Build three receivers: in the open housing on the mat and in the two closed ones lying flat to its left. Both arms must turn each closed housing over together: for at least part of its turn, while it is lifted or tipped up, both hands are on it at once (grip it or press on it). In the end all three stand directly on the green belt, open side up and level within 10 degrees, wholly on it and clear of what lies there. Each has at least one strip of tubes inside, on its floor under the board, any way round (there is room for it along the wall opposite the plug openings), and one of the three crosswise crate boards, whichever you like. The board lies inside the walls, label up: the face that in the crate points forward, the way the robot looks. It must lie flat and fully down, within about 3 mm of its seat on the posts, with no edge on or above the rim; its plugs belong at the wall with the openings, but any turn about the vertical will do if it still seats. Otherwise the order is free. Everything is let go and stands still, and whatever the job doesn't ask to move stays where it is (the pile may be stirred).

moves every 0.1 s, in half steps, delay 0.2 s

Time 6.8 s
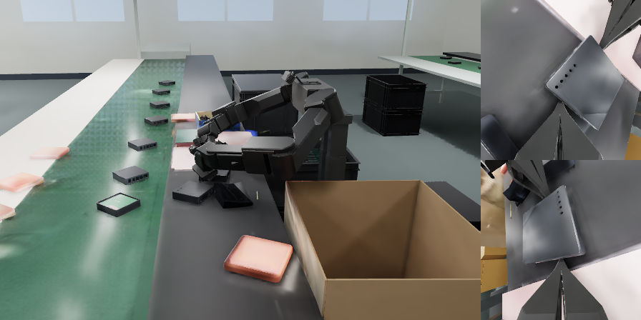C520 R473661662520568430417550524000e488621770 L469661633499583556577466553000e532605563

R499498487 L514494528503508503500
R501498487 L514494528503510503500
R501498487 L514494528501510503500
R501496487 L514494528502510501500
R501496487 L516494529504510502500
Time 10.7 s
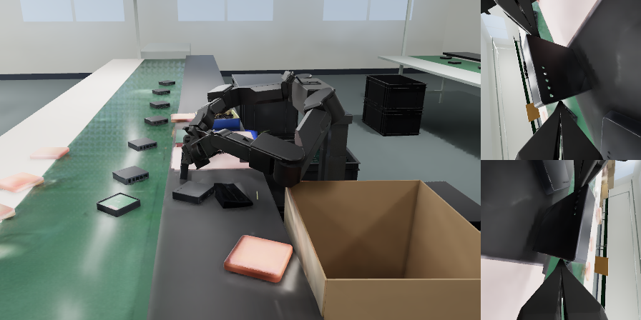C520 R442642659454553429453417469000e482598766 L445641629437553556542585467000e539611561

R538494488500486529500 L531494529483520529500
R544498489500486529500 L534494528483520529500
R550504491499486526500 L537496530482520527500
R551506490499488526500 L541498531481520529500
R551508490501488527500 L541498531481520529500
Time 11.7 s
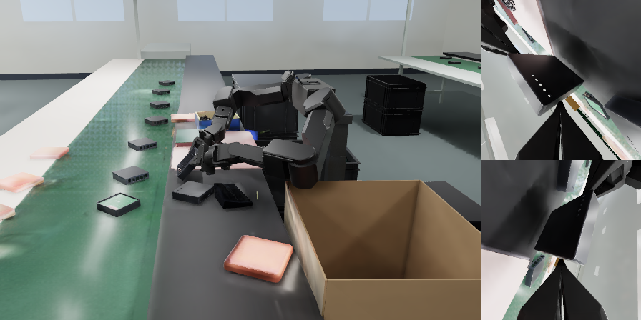C520 R450644660438526426509409460000e483603768 L453644631424538553490573433000e548610557

R554516496495498467500 L550504535514498478500
R555512494493498462500 L549504533517494471500
R545500492491498461500 L541498531517494472500
R539494491491498461500 L535490531518494475500
R533494490492500464500 L528490530518494475500
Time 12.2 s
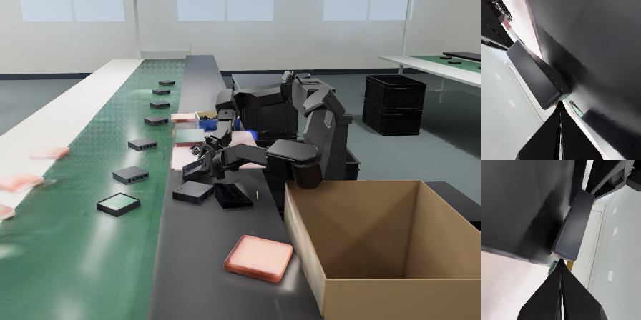C520 R459652661446541427484409461000e484606769 L462652631430552549517578440000e549610556

R532498492492502464500 L526490531516492474500
R530502491495502463500 L519492530515490476500
R525504493495502463500 L514486532516492479500
R518502493495504463500 L510486531517492477500
R517502490494504464500 L504488530517492477500
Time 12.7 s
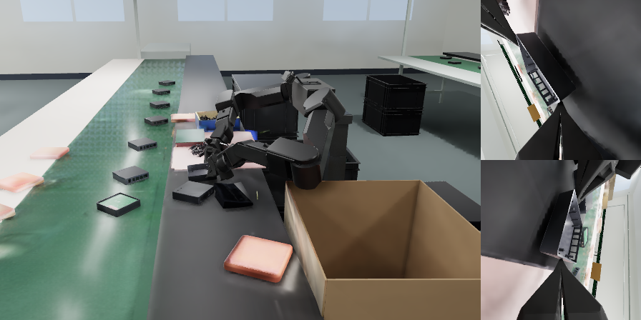C520 R464656661459556428454419463000e484607770 L469658632441566546549575455000e549610557

R514496489494502480500 L497482527513496490500
R515496487494500480500 L496484524511498494500
R519498487496500474500 L502490525514496489500
R519502487496500474500 L502494525514496484500
R520500485496498485500 L500494524509500491500
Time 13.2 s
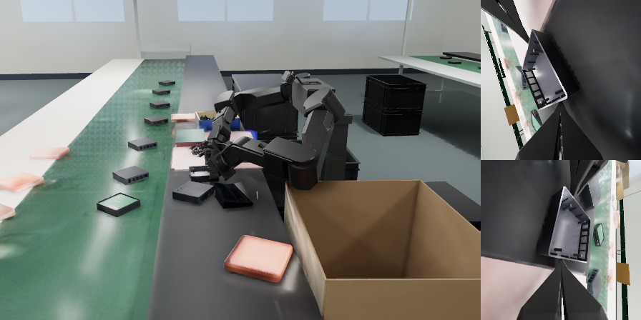C520 R465659662469564429434432467000e485608771 L471659633448572547566568468000e547611557

R520504485498500479500 L500496524509498489500
R524510485499502469500 L505500524513494480500
R521508483498500475500 L503500523512496483500
R522504481498496486500 L499496522507502494500
R523502482497494492500 L499494522
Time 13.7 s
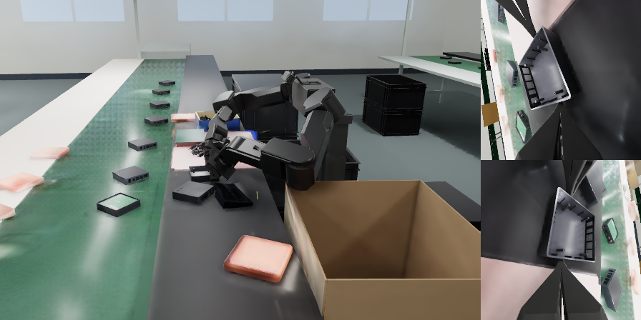C520 R466660662477568430423443470000e485608771 L471660633455575548577560479000e546612558

R523502482498494495500 L501492522504506502500
R523500482498496495500 L502494525502506501500
R523500482498496495500 L501494522502506501500
R524500480498494495500 L502492525504506502500
R523500482497494497500 L502494525504506502500
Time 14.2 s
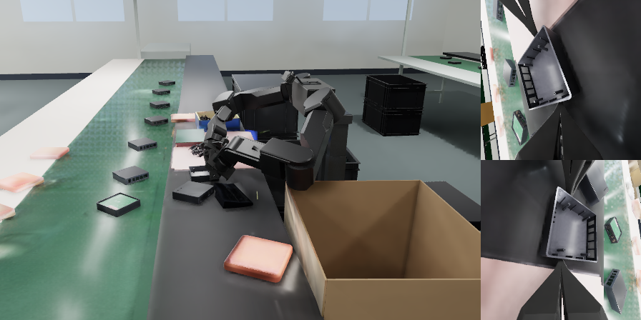C520 R466660662478568430422445470000e484608771 L471660633456575549578559480000e545612558

R523500482495494496500 L503494523504506502500
R523500482497494497500 L501492522504506502500
R522502481498496495500 L501492522502506501500
R521502483498496495500 L501492522502506501500
R523500484497496497500 L503494523504506502500
R521500503497494497500 L505494504504506502500
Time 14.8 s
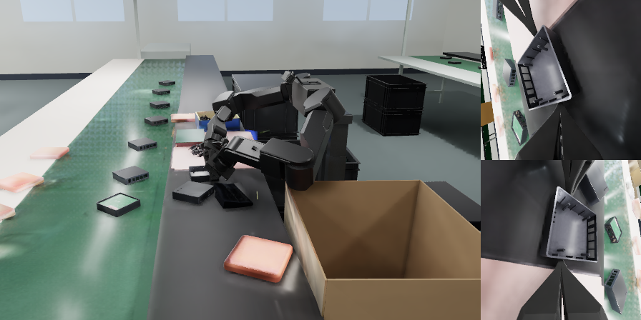C520 R466660662478568430422445471000e485608771 L471660633456575548578559480000e546612558

R518502523498494495500 L508494482504506502500
R514472528 L508478482
R511440525 L503468477
R499424522 L499460487
R493420536495500506500 L495452491498500505500
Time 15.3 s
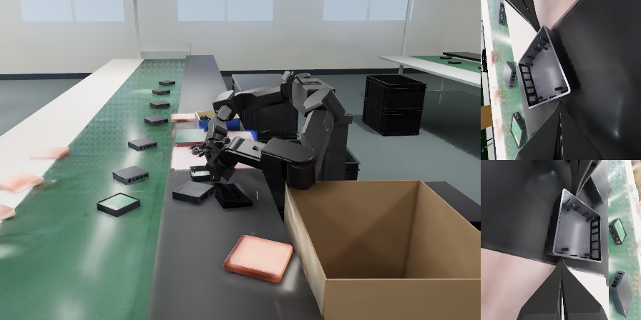C520 R469659666484570430420449467000e486606774 L473660632459575552579558480000e547611557

R501438557 L495448491498500505500
R505450572 L496448489497500507500
R502452573497502503500 L498454495497498503500
R504452570496500505500 L502458501496496500500
R506458575 L498460504496496500500
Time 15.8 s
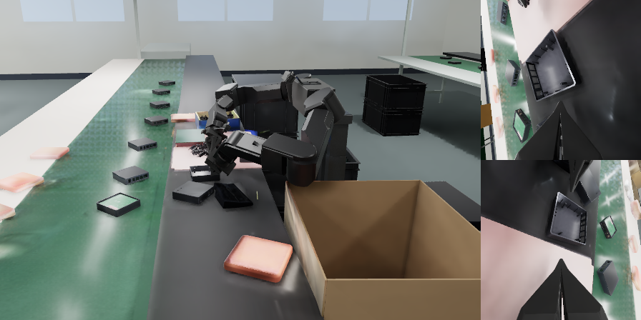C520 R468648678482569430422447468000e490599785 L473653630460576550581556480000e547607557

R503466552 L498468505
R502464549498500505500 L497478507496500500500
R507464558 L501484512495498498500
R505458572 L497480516495496496500
R495466561499504506500 L497482512
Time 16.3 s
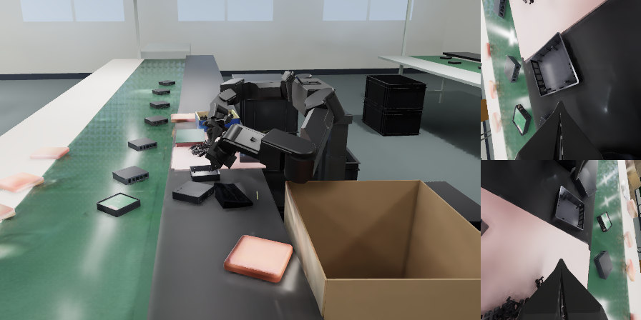C520 R470643692483568429423446467000e498594798 L473649631461580546584552482000e545605557

R499466552499500506500 L493486510497498501500
R508464556498496505500 L495490506496496498500
R502458573499500508500 L497486512495496496500
R495468561499506508500 L491484509
R501470551498502505500 L492486508498496499500
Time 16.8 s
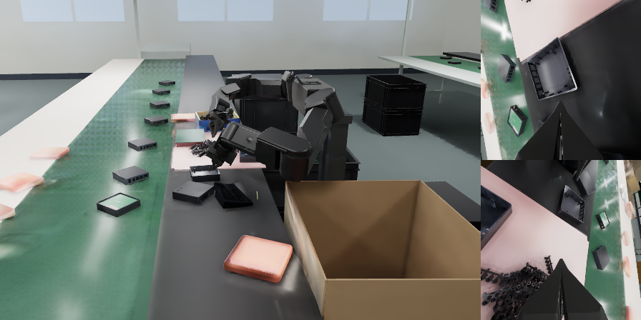C520 R470638708482568429423445466000e508590808 L474649633464583542588545484000e542604558

R513470554 L493488506495494496500
R509464574499502506500 L493488510495494496500
R499468561499506508500 L491486509
R510474552498502505500 L495488506496498498500
R520476555 L495488506495494496500
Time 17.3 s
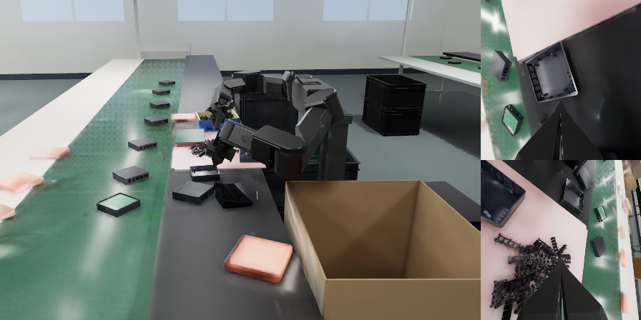C520 R470634723479568429423444469000e521587817 L474648636467586539590541487000e538603560

R520472572498504505500 L492486512497494497500
R509474559499506506500 L494488508
R519480550498504504500 L493488506496498498500
R526482551 L492486508495494496500
R532484571498504504500 L492486512495494498500
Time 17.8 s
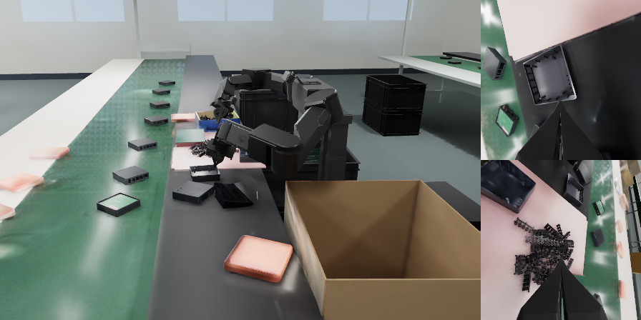C520 R474632735480567428423444469000e535585824 L475649637471589535593534490000e535602561

R521486557498508504500 L495488506
R528490545497504503500 L497488507498498499500
R540496544496502500500 L498486510497496497500
R547502562496506498500 L496486514495496496500
R533500550500506500500 L493486510
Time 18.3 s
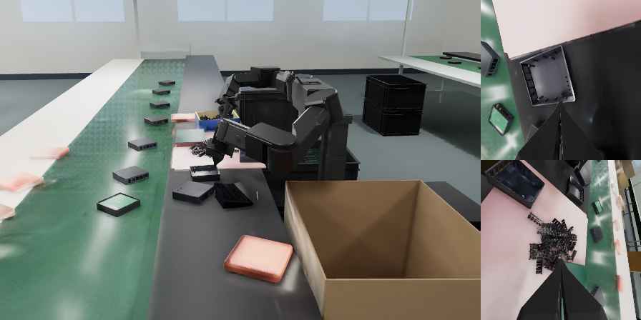C520 R481631748478565427423443472000e548583828 L475648639475592531596529493000e532601563

R538504539499506497500 L492486508496496498500
R547508536495504498500 L493488506497494497500
R559516555497508497500 L493488510497494497500
R546514544500508496500 L494488508
R546514529498504495500 L494486508496498498500
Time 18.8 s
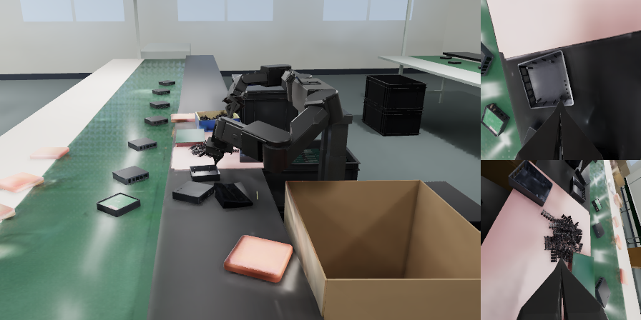C520 R489633761475564427421443478000e563581830 L475648642479594528597522497000e528599565

R551518527495504496500 L494486508495496496500
R566526544497508492500 L492486512495494496500e479468513
R551520538499508493500 L492488508e486466507
R546518525496506494500 L494486504496498500500
R555522524494504495500 L495488506497494497500
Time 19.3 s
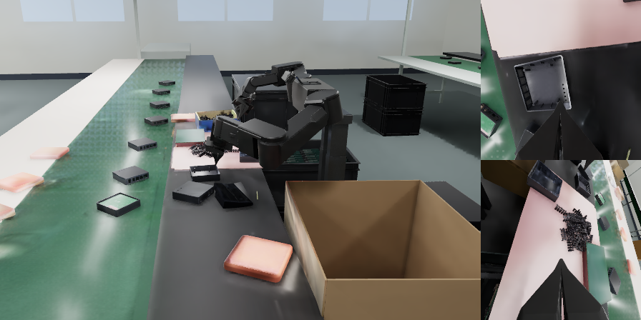C520 R500637771473563427417447484000e578578830 L476648644484596524599517500000e524597568

R569530537495508491500 L497488512496494494500
R552520532499510493500 L494488508e487466510
R545520522498506495500e532474488 L492486508497498501500e487460510
R550522525496504494500e530472487 L492486503495494498500
R569534537497508488500 L497488512495494496500
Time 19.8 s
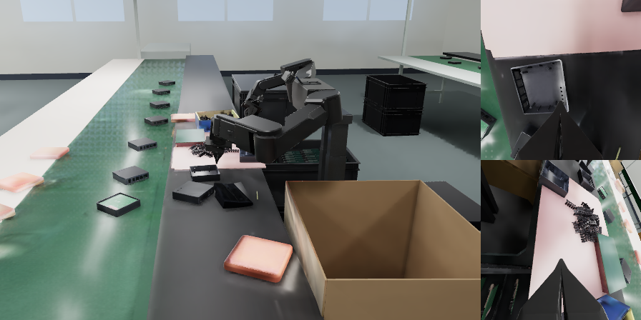C520 R509642778472561426415448489000e588574828 L476648646488597521599511504000e521593570

R544520533497510492500 L494490508
R541524531498508490500 L495488506496498498500e488462512
R541528540497508492500 L495486506495494496500e486454516
R552538550499510488500 L492486508494494495500
R539526541500510491500 L494488508
